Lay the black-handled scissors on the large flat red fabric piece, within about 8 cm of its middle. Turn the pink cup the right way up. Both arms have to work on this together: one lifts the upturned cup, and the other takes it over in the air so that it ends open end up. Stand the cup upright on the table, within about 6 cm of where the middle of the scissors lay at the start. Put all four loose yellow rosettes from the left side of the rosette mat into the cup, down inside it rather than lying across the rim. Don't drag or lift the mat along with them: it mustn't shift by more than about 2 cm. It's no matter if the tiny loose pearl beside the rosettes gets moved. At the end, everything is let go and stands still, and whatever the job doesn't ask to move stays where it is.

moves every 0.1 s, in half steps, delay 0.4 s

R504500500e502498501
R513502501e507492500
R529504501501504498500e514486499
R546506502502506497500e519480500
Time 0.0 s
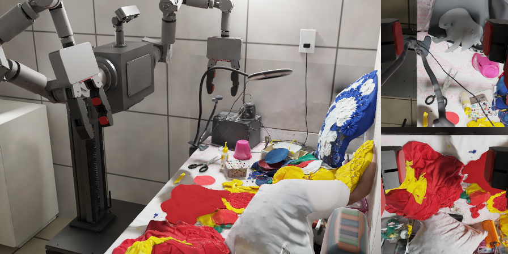C520 R418630588527596492533499594106e335562580 L536654794498600497596501471106e470533794

R561508504504506498500e529472499
R573512507504508498500e539466498
R585518510505508496500e546464497
R595526513505508496500e551462496
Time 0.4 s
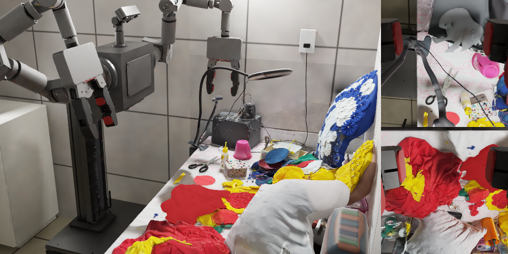C520 R423630589528596492534498594106e337560580 L536654794498600497596501471106e470533794

R604532518506508494500e561462495
R610540527509508494500e569464495
R613548533510508495500e579464494
R615556541512508496500e589468493
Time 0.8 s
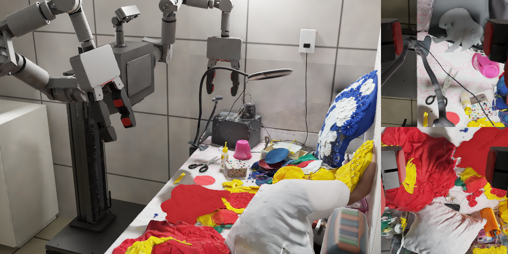C520 R442633591531595494539493592106e347552579 L536654794498600497596501471106e470533794

R615566553515508495500e595474490
R611574564518508494500e598484489
R603580576519506495500e602492489
R597584587524506496500e607500490
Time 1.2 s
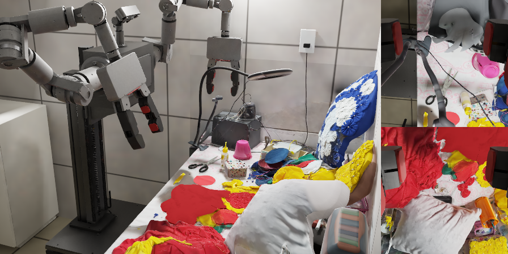C520 R463641597536593498542486589106e359546578 L536654794498600497596501471106e470533794

R588588598525508497500e608510488
R576588607527508498500e609518489
R565586616529508499500e607528490
R553582621533510499500e604538490
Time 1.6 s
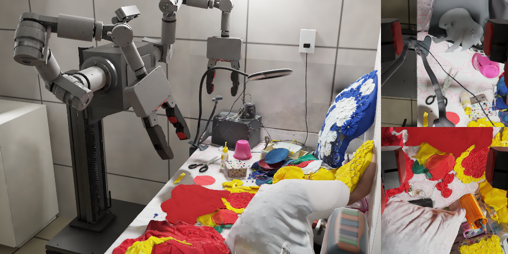C520 R486656611540591509545472585106e380543576 L536654794498600497596501471106e470533794

R541578625535508500500e597546491
R529570625536510503500e595552494
R519560624535512505500e586556496
R512550619535512505500e579560496
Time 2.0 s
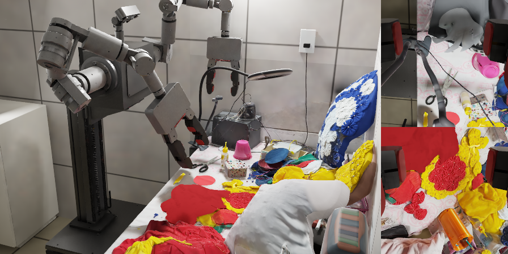C520 R502673634544587525549454574106e402548574 L536654794498600497596501471106e470533794

R507542612535512505500e571564498
R502532602534514506500e563562501
R498524592531514507500e553558504
R495518581527512505500e546556505
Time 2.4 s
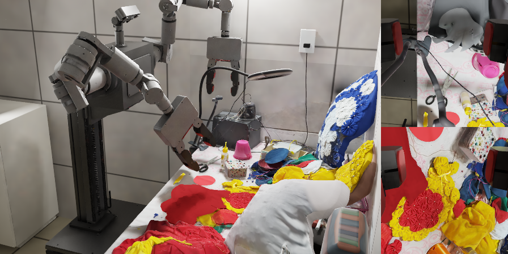C520 R509685660545578543554438556106e420558572 L536654794498600497596501471106e470533794

R495514570525512506500e537552504
R495510555521510508500e530546504
R496508542517508506500e521536503
R496504530512506503500e517526503
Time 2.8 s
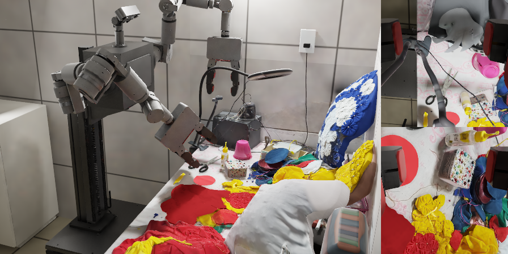C520 R510690683548567557561428533106e433572572 L536654794498600497596501471106e470533794

R496504519505504503500e509516501
R496504507e504506500
R497506501
R498504499
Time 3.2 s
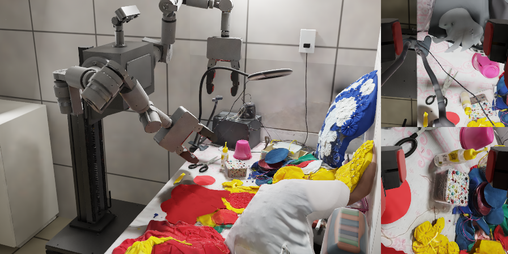C520 R510691692550561562565427521106e438579572 L536654794498600497596501471106e470533794

R498504499
R498504499
R498504499
hold
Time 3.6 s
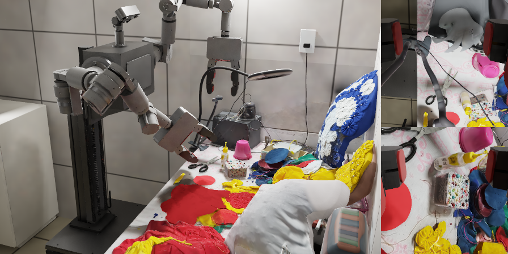C520 R509692693550561562566427519106e439581573 L536654794498600497596501471106e470533794

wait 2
R500502500502500501500e497510493
R503504499505504503500e498514492
R507508497509508505500e501516494
R511510497512512507500e503522495
R512514496514516508500e504528493
R512516496519518511500e504534493
R511518497522520513500e504538493
R509520501524520514500e504542493
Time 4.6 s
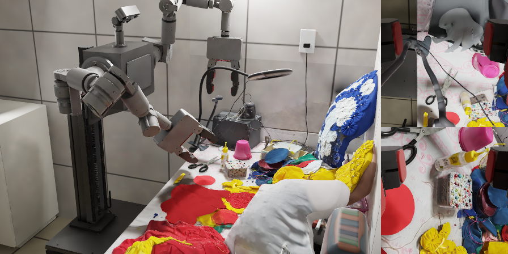C520 R510693693550560563569429513106e439584572 L536654794498600497596501471106e470533794

R505522503527520517500e502546492
R499522502529520518500e501548491
R492520505531520519500e500548493
R488520509533518520500e499550495
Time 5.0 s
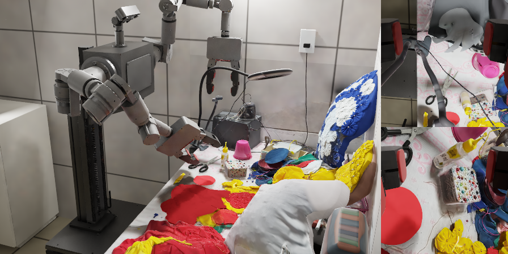C520 R512696692554555564575434493106e440590570 L536654794498600497596501471106e470533794

R481520512533516522500e497550493
R476518513533516522500e494548494
R471514513531514521500e494546494
R468514514529510522500e491542495
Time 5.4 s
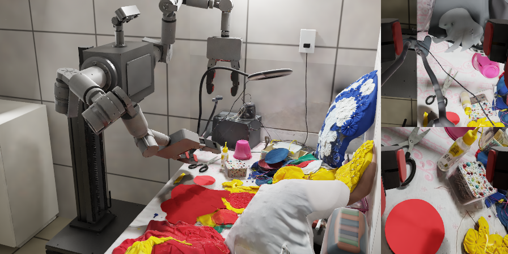C520 R512700693557548567580450468106e441600569 L536654794498600497596501471106e470533794

R468512514527508521500e491538495
R466510514526508518500e492536498
R467508513523506516500e494532499
R472506511517504515500e492522498
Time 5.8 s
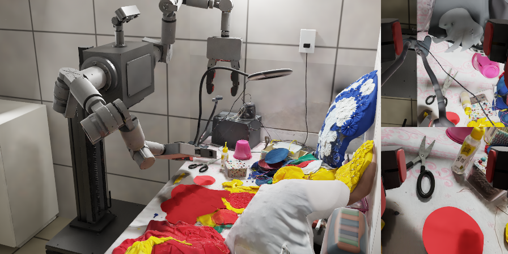C520 R507704696557541572582473450106e440610568 L536654794498600497596501471106e470533794

R480504506513502510500e495516497
R489502503508500507500e497510498
R496502502e498504499
hold
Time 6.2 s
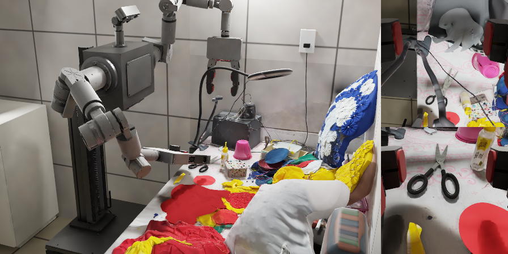C520 R500706699555535576582494443106e439616568 L536654794498600497596501471106e470533794

hold
hold
hold
R502510504500502500500
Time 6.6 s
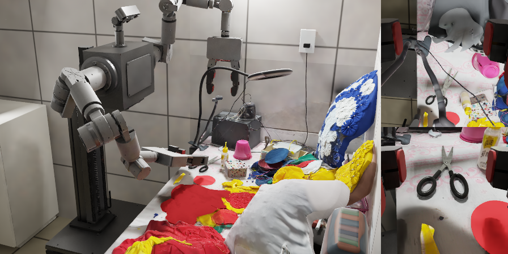C520 R498705700554534577582500443106e438618567 L536654794498600497596501471106e470533794

R504522509
R504526512500504500500
R503524514
R504526512500504500500
R502518508
R502514508
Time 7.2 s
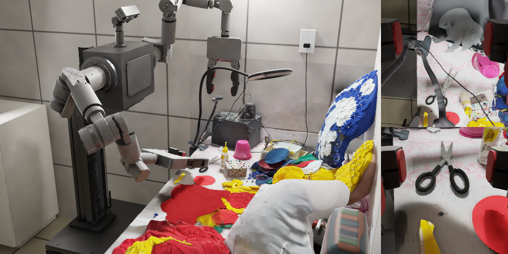C520 R499709701555534576581500441106e438622569 L536654794498600497596501471106e470533794

R504516509500502500500
R503518511
R503518511
R504514509500502500500
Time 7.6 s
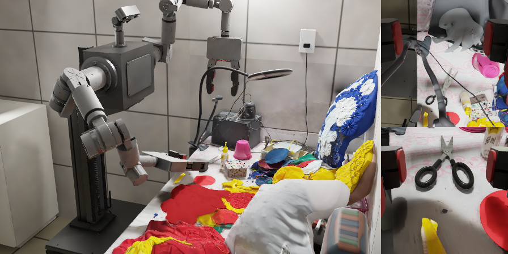C520 R500714703557534575580499440106e439627571 L536654794498600497596501471106e470533794

R503514507
R501514505
R501510505500502500500
R503508507
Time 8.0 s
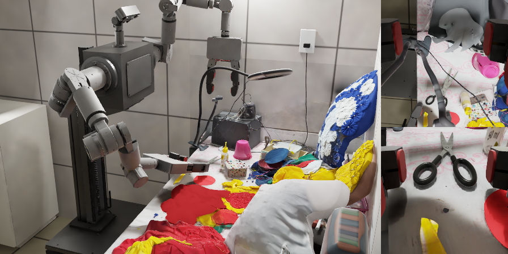C520 R500717705557534574579500439106e440630573 L536654794498600497596501471106e470533794

R503506507
R504504505
R504506505
R504506505
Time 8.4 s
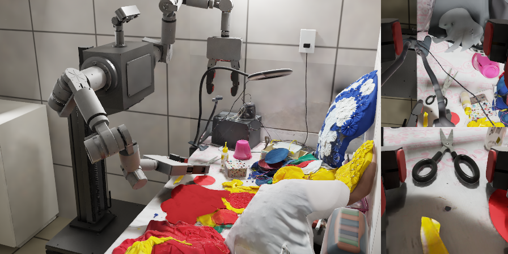C520 R501719706558534574578500438106e440633575 L536654794498600497596501471106e470533794

R502504504
R502504504
R502504504
R502504504
